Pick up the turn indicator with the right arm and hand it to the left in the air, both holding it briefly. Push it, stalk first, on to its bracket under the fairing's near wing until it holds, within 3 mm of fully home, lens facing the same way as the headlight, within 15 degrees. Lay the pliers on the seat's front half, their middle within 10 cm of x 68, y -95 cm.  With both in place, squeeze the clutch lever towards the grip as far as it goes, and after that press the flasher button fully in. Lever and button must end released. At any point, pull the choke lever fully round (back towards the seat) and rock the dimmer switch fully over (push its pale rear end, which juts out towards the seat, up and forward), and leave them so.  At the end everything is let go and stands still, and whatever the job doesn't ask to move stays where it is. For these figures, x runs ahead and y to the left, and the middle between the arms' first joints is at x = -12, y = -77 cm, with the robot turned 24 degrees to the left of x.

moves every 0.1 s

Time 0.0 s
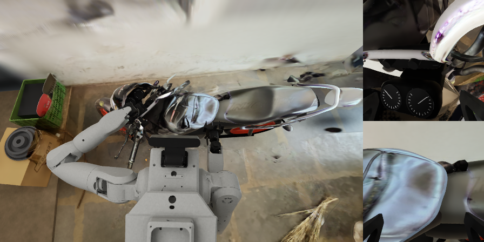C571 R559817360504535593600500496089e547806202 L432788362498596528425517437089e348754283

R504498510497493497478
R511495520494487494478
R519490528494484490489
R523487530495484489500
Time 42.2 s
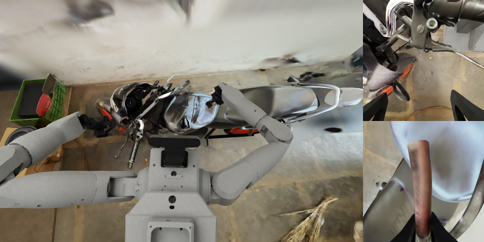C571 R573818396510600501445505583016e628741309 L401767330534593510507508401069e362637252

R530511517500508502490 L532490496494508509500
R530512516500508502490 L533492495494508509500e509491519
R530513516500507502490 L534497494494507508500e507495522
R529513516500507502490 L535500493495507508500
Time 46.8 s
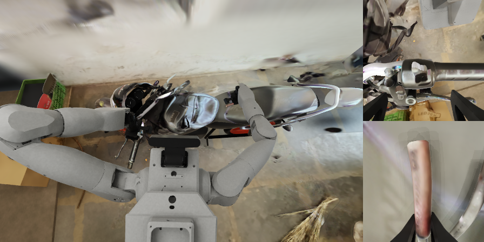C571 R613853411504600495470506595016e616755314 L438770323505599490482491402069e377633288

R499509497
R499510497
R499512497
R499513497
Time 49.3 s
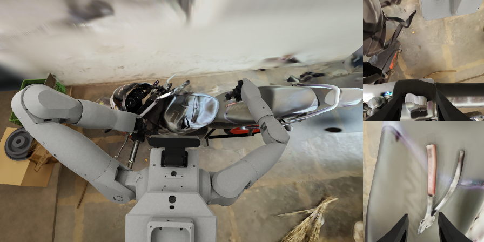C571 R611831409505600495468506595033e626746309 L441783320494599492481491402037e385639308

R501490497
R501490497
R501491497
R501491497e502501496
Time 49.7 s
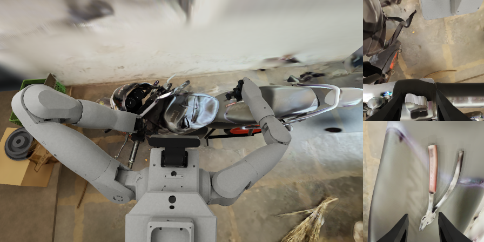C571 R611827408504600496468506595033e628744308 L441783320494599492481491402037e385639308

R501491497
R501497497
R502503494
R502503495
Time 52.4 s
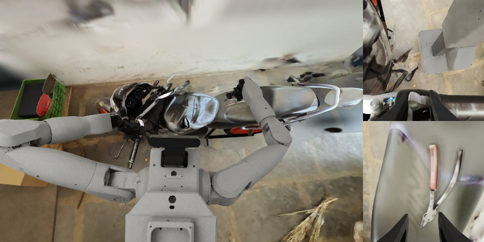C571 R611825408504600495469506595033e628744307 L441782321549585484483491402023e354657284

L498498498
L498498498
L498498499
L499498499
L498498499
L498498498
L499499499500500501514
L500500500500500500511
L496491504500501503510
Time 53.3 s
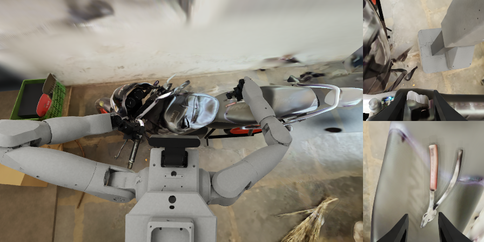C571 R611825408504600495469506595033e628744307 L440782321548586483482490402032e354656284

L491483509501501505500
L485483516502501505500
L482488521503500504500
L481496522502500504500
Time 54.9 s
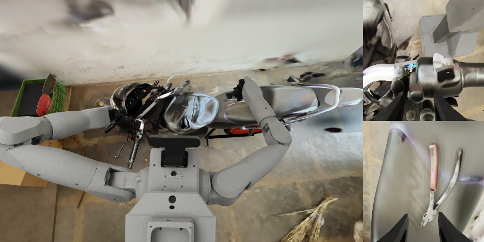C571 R611825408504600495469506595033e628744307 L431783330540590484482490402032e356655286

hold
hold
hold
hold
L500500501501500500468
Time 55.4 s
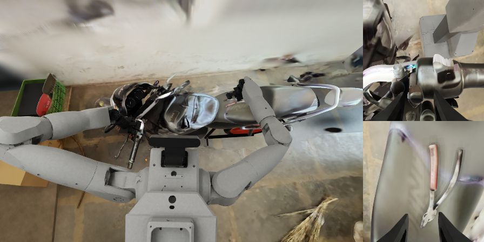C571 R611825408504600495469506595033e628744307 L432783330540590484482491402025e355655286

L500500501501500500468
L500500498499500500482
L500500498499500500483
L500500498499500500483
hold
L506499498500501507490
L512497498502501513490
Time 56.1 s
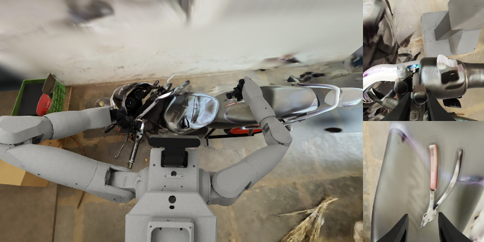C571 R611825408504600495469506595033e628744307 L432783331534593486482491402018e357654288

L516497498503501515490
L518498497502501513490
L521499496502501511490
L522499496501501508490
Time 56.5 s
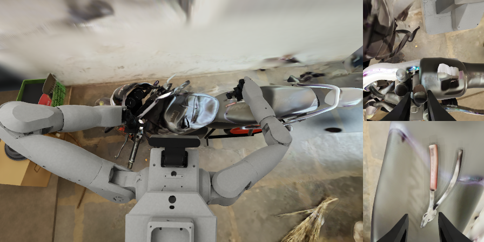C571 R611825408504600495469506595033e628744307 L434782330509599489483491402019e368647297

L522499496501501504490
L521499497e510499512
L522499497501502498490
L524499497501502499490
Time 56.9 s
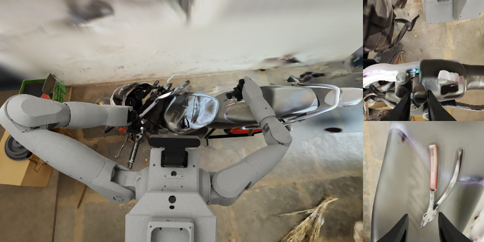C571 R611825408504600495469506595033e628744307 L435782330500600490484490402019e373645302

L525499496501502500490
L525499496501503500490
L524499497501502498490
L524499497500502495490
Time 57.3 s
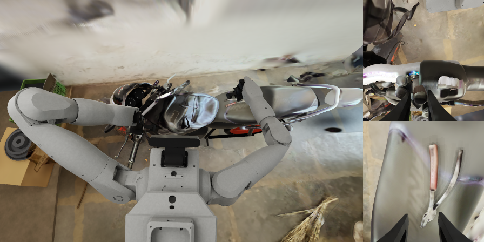C571 R611825408504600495469506595033e628744307 L436782330490599492485491402019e380643307

L524499497500502492490
L524499497500503491490
L524499497500503491490
L523499497500503491490
L524499497500503491490
L524499497500503491490
L523499497500503491490
L514499498500501496514
L505500500500500500509
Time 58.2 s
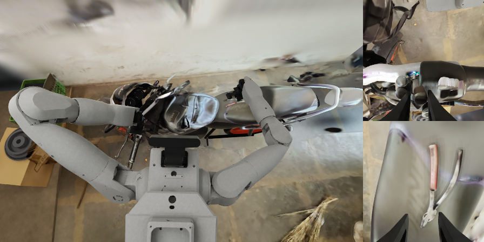C571 R611825408504600495469506595033e628744307 L438782329491599491485490402023e381642308

L505499500500500500508
L496499503502500503500
L500482504
L501466506e506474470
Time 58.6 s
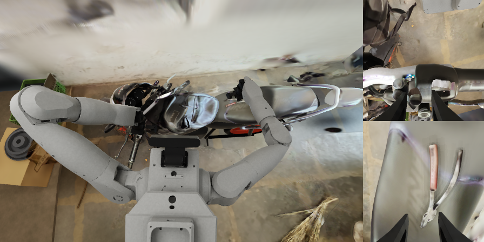C571 R611825408504600495469506595033e628744307 L438778328489599489486488402027e382640306

L490470504502501492500e482482452
L478484501502502485500
L470496493500500482500
L475498491501499481500e451519443
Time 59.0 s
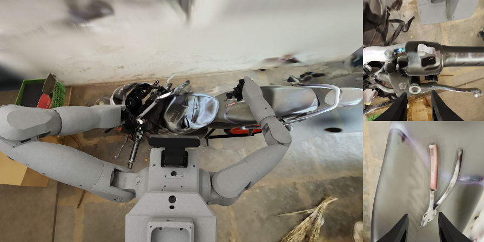C571 R611825408504600495469506595033e628744307 L428773326506599486483488402027e371638287

L477500493502499484500
L477501493502499486500
L476504493501499487500
L475504494502499488500
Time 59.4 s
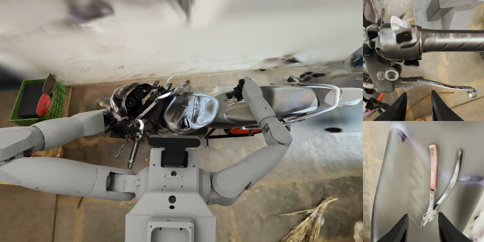C571 R611825408504600495469506595033e628744307 L419775320522596484482488402027e360643272

L475506494502499489500
L475506494502499490500e486513470
L476510494502499490500e486514476
L478514493502498490500
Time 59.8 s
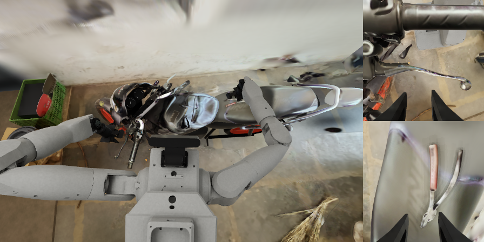C571 R611825408504600495469506595033e628744307 L408779315536592483482489402027e354648261

L482518492501499492500
L483521490501499494500
L485523490501499494500
L485524489501499494500
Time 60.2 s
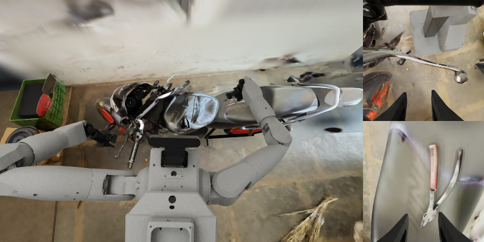C571 R611825408504600495469506595033e628744307 L400788310545588482481490402027e350654259

L492528494501499496500
L499531497e483531502
L511523497e486526501
L518514495
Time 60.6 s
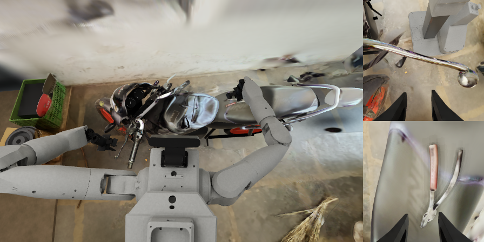C571 R611825408504600495469506595033e628744307 L400798307547586482481490402027e345662259

L525501491
L529493488
L532489487
L532487488
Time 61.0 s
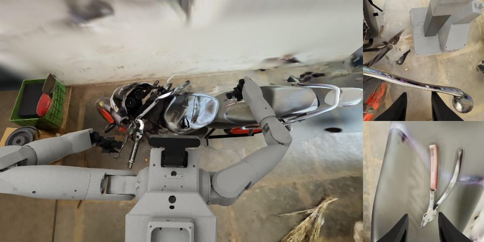C571 R611825408504600495469506595033e628744307 L405798304543589484484491402027e345661259

L531488488500501495500
L536487489500502493500
L536487491500501494500
L539486490499501493500e497505496
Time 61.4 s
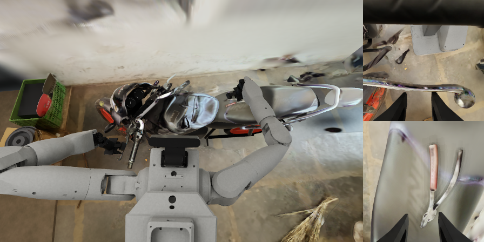C571 R611825408504600495469506595033e628744307 L410795302541590484483490402027e346660259

L534489492500500492500e497506496
L531490495500500493500
L530490495500500493500
L532490495500501492500
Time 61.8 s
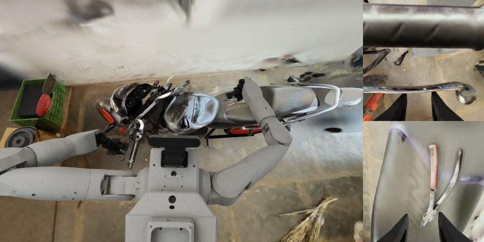C571 R611825408504600495469506595033e628744307 L414793300540590483483489402027e345661258

L531490496501500492500
L530490497501500492500
L530490497501500493500
L531490497501500492500
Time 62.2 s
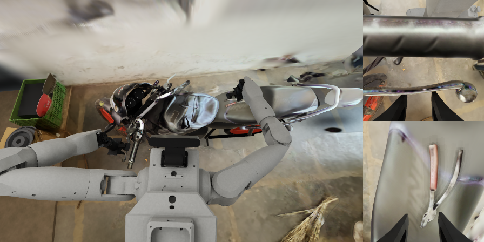C571 R611825408504600495469506595033e628744307 L416793300539590483483488402027e345661258

L531490497501500491500
L531490497502500490500
L531490497502500490500
L531490497502500490500
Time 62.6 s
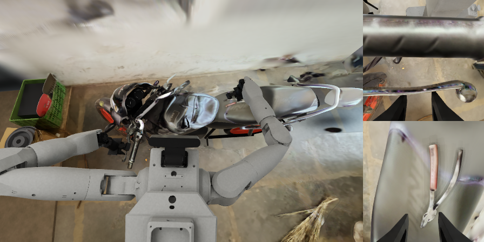C571 R611825408504600495469506595033e628744307 L416793300538591482483488402027e345662258

L531490497502500489500
L531490497502500489500
L531490497502500489500
L531490497502500489500
L531490497502500489500
L521494500501500491473
L511498503501500492473
